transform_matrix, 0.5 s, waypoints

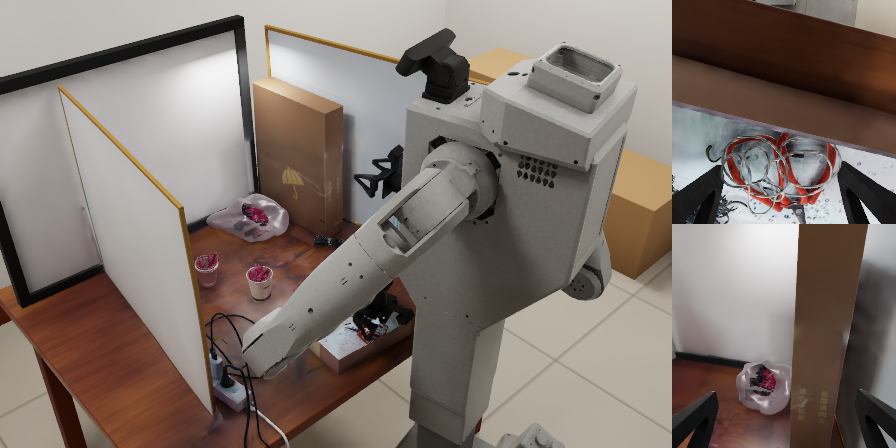R 440 -245 316, 100 1 5, 1 -100 2, 89. L 228 20 30, -2 0 -100, 0 100 0, 75. Camera -518 1233 1337, 48 -67 -56, -81 -58 0
right matrix: -0.052 0.013 0.999 0.440 0.015 -1.000 0.014 -0.245 0.999 0.015 0.052 0.316; gripper: 0.089
left matrix: -1.000 0.000 -0.022 0.228 0.000 1.000 0.003 0.020 0.022 0.003 -1.000 0.030; gripper: 0.075

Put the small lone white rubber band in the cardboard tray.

right matrix: -0.052 0.013 0.999 0.440 0.016 -1.000 0.013 -0.245 0.999 0.016 0.052 0.316
left matrix: -1.000 -0.009 -0.006 0.237 -0.009 1.000 0.001 0.019 0.006 0.001 -1.000 0.033; gripper: 0.090
